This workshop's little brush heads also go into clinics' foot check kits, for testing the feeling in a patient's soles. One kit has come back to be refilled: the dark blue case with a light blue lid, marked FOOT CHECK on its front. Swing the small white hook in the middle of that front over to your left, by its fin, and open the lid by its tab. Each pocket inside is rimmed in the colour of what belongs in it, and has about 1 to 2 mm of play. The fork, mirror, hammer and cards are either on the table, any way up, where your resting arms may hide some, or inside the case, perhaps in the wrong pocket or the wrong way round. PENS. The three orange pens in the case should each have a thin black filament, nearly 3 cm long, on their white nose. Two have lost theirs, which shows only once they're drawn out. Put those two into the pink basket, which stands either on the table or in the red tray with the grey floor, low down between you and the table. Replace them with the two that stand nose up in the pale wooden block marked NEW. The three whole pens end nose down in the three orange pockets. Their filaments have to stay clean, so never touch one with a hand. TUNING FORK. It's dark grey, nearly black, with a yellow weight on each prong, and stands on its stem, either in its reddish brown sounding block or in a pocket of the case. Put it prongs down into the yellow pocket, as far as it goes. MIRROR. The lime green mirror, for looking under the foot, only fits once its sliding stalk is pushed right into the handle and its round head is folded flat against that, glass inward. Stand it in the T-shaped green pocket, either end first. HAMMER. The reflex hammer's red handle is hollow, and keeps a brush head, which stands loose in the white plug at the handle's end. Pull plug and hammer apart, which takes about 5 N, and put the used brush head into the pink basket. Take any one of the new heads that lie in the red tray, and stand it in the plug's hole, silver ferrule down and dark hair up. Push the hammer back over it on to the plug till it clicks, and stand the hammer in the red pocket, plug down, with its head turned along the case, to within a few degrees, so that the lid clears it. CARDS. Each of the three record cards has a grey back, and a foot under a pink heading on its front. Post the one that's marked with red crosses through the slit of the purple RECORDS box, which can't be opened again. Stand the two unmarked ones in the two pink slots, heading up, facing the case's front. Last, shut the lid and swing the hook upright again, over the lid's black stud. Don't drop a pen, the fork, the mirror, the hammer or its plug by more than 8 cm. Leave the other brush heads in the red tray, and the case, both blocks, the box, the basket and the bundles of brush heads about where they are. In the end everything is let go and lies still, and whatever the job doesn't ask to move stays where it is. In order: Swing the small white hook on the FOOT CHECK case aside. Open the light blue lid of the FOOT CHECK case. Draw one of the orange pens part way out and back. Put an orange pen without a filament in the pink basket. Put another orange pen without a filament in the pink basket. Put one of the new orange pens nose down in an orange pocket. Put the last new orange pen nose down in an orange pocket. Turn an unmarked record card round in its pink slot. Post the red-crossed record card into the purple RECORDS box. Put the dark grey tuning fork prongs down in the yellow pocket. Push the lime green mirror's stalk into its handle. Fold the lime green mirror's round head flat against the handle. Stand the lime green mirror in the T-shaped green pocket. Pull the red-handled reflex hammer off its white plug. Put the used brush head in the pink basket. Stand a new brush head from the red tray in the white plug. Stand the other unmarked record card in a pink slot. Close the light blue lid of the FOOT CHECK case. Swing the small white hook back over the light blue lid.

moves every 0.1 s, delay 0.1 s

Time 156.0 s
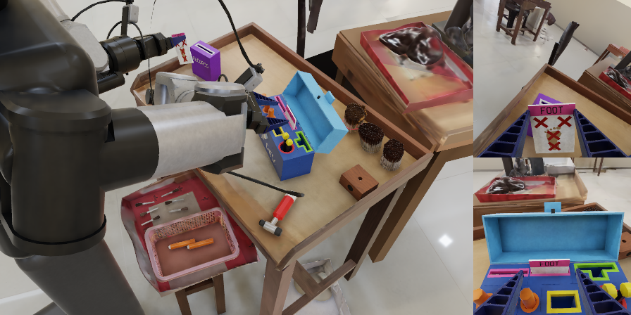C551 R528682432589533530531500405063e492620365 L460672496564513575574463443055e379611469

L512488508534502509490
L524483514520500504490
L534482519505500501490e514498501
L527491514e508500500
L511505507
